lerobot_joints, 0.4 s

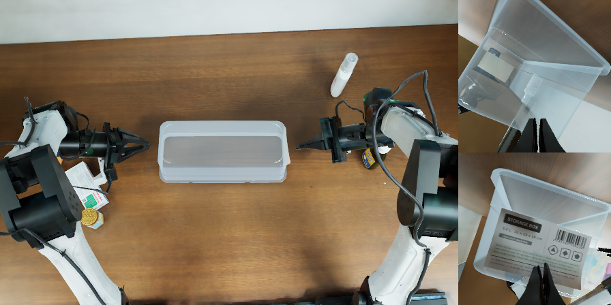R joints -9 119 75 -53 -61 64, 371 -155 81, 8 87 -48, -96 -7 -29, 0. L joints 16 129 90 -71 61 -99, 386 219 83, 10 -89 -44, 80 33 -50, 0. Camera 42 34 909, 36 -2 -93, -5 -100 0
{"right_j1.pos": -9.3, "right_j2.pos": 119.2, "right_j3.pos": 75.0, "right_j4.pos": -53.2, "right_j5.pos": -61.4, "right_j6.pos": 63.6, "right_grip.pos": 0, "left_j1.pos": 16.4, "left_j2.pos": 129.4, "left_j3.pos": 90.0, "left_j4.pos": -71.4, "left_j5.pos": 61.2, "left_j6.pos": -98.7, "left_grip.pos": 0}

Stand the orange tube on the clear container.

{"right_j1.pos": -8.7, "right_j2.pos": 116.2, "right_j3.pos": 75.4, "right_j4.pos": -55.6, "right_j5.pos": -56.6, "right_j6.pos": 56.7, "right_grip.pos": 14, "left_j1.pos": 16.4, "left_j2.pos": 128.6, "left_j3.pos": 92.2, "left_j4.pos": -72.8, "left_j5.pos": 56.3, "left_j6.pos": -88.5, "left_grip.pos": 14}
